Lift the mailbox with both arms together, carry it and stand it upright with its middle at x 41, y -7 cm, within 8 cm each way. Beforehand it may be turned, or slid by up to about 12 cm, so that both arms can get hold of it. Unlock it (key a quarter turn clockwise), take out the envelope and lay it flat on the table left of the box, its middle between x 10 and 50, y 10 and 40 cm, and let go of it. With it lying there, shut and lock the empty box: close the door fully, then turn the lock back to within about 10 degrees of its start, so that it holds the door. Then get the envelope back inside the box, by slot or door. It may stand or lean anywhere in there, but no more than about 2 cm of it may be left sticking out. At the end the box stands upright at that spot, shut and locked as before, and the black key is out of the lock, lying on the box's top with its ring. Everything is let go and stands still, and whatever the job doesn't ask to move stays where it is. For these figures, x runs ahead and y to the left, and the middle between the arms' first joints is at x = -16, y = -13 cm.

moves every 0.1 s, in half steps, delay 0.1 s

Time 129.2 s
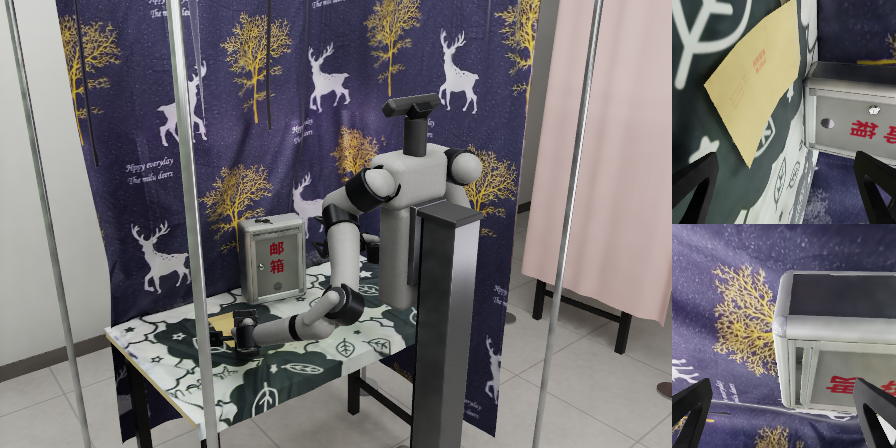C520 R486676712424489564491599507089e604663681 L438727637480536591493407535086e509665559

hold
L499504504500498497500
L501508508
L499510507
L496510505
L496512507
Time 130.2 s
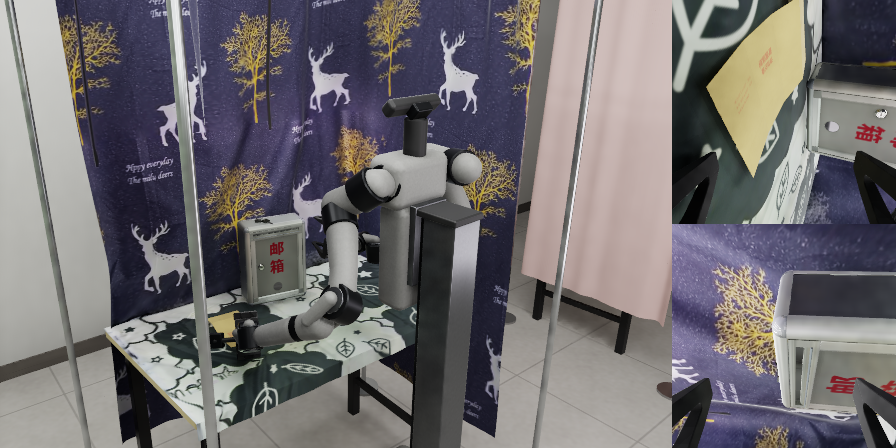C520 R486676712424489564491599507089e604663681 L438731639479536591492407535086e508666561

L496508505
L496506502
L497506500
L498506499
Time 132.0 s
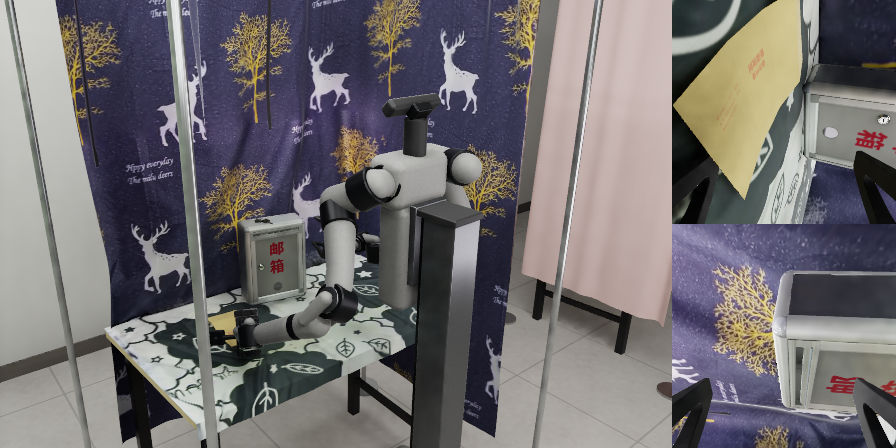C520 R486676712424489564491599507089e604663681 L437732647479534592492406533086e505668566

L497504513
L495502512
L495502506
hold
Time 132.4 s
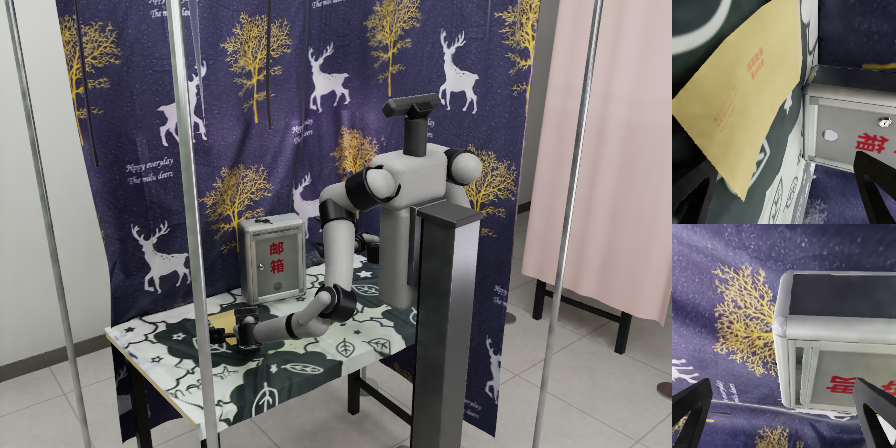C520 R486676712424489564491599507089e604663681 L437732650479534592492406533086e505668567

L498504499
L500504497
L500504497
hold
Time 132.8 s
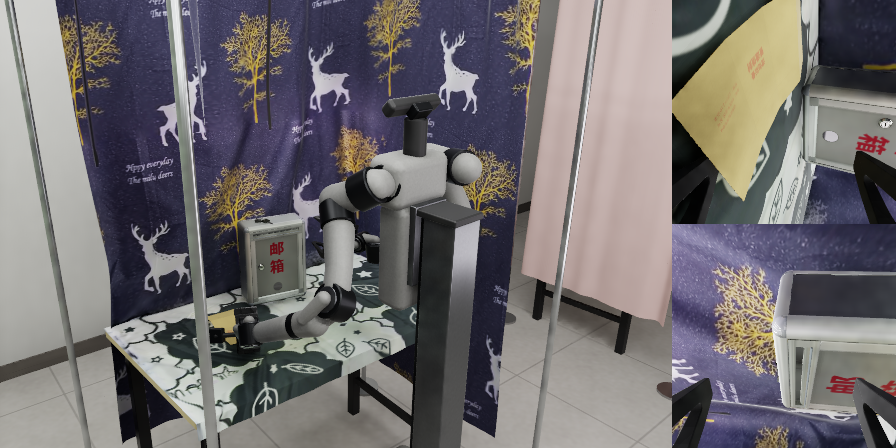C520 R486676712424489564491599507089e604663681 L437732650479534592492406533086e504668567

hold
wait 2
L500500500500500500460
L500500500500500500460
L500500500500500500460
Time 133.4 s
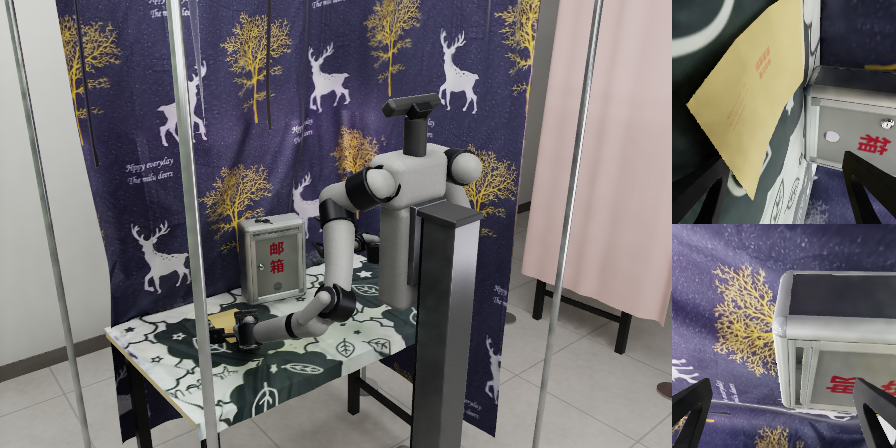C520 R486676712424489564491599507089e604663681 L437732650479535591492406534062e504668567

L500500500500500500460
L500500500500500500466
L500500500500500500482
hold
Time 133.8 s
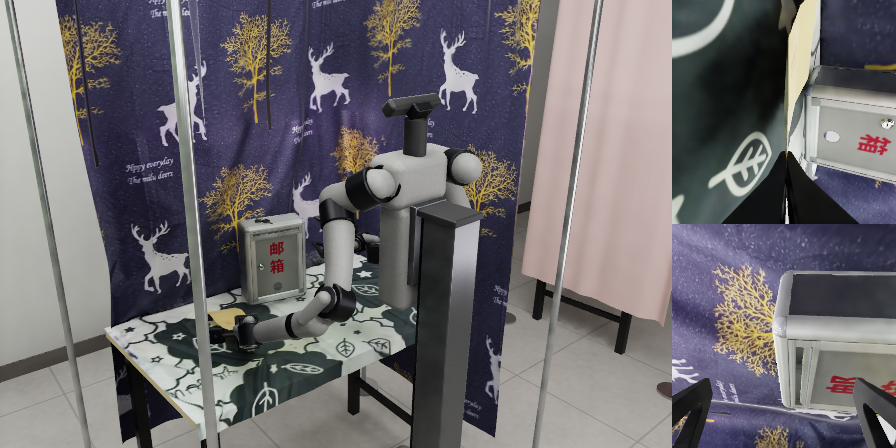C520 R486676712424489564491599507089e604663681 L437732650479535591492406534000e504668567

hold
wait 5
L507476482
L514452468
L522440461509502502500
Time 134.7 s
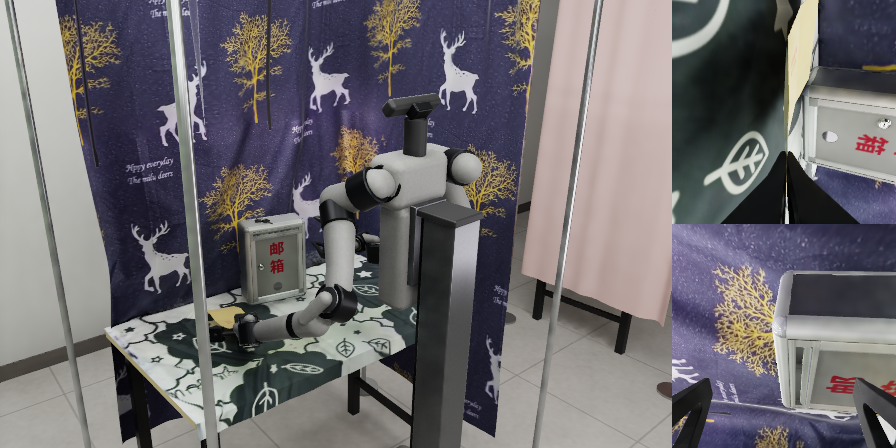C520 R486676712424489564491599507089e604663681 L436729648478535591493406534000e506668566

L532454462510504501500
L536456470520506504500
L532450477528508508500
L534454484532510509500
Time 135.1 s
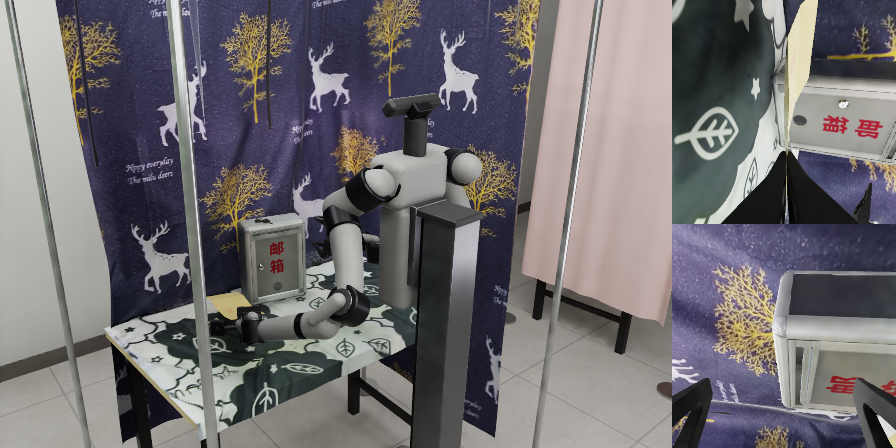C520 R486676712424489564491599507089e604663681 L441718642479524595496403523000e513666559

L536456488535510508500
L547460500530508507500
L555464507525506508500e544506498
L561470520519504505500e555510507
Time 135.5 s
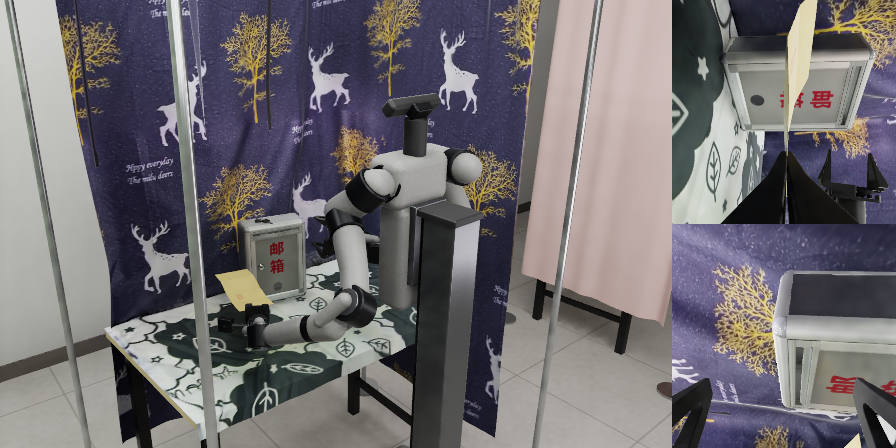C520 R486676712424489564491599507089e604663681 L448710641484502599504400502000e517665556

L563476527514502502500
L555482525512502502500
L556484526510502501500
L559482529509502502500
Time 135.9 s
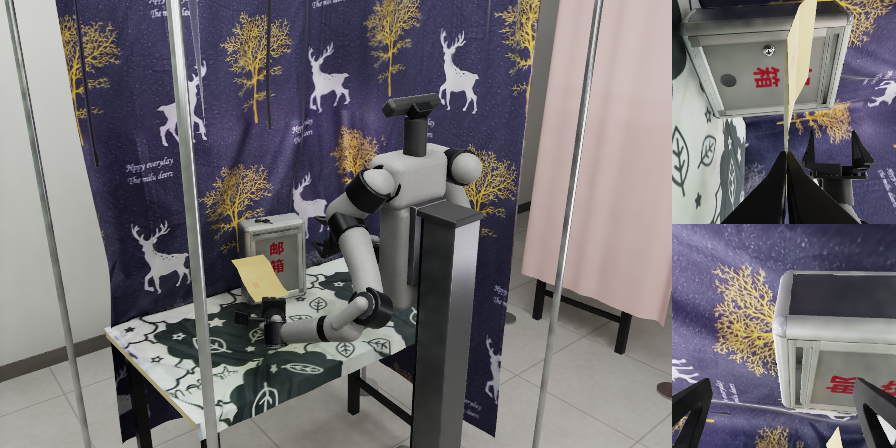C520 R486676712424489564491599507089e604663681 L459705646486492599506400493000e526666557

L559482529509502502500e551506514
L558486528507500501500e551506517
L558484531510502501500
L556484529510502501500
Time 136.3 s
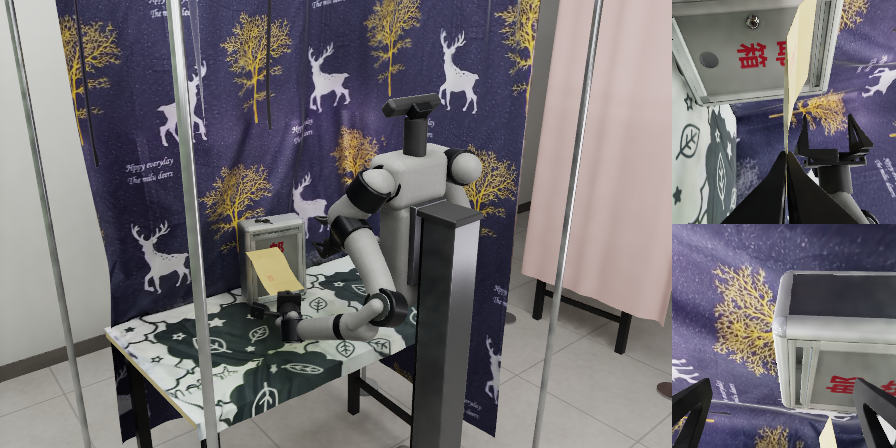C520 R486676712424489564491599507089e604663681 L471703653487488598508401489001e535667558

L540486521507500501500
L533486520506500500500
L527488518506502500500
L518492513e518504513
